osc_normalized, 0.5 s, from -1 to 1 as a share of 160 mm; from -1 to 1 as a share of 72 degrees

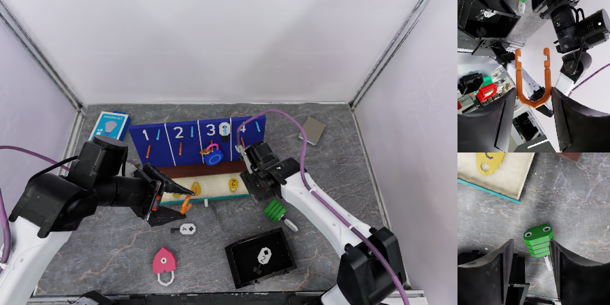R 322 -145 95, 30 8 -95, 47 -88 7, 49. L 222 66 334, 17 -69 -71, 76 -36 54, 46. Camera 56 -23 877, 47 -2 -88, -2 -100 1

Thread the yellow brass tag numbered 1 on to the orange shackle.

[0.157, 0.705, 0.034, 0.124, -0.290, -0.216, -0.11, 0.410, 0.480, -0.084, 0.031, 0.056, 0.262, 1.00]
